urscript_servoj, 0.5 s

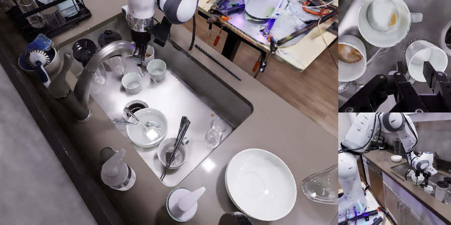R joints -10 37 -4 -114 3 160 40, 620 -148 -51, 13 -4 -99, 80 59 8, 34. Camera 903 339 536, -31 -34 -89, -74 67 0
servoj([-0.1692, 0.6530, -0.0614, -1.9855, 0.0472, 2.7890, 0.7034])
rq_move(155)

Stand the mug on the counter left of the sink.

servoj([-0.2134, 0.7974, -0.0461, -1.8524, 0.0599, 2.8319, 0.6853])
rq_move(157)
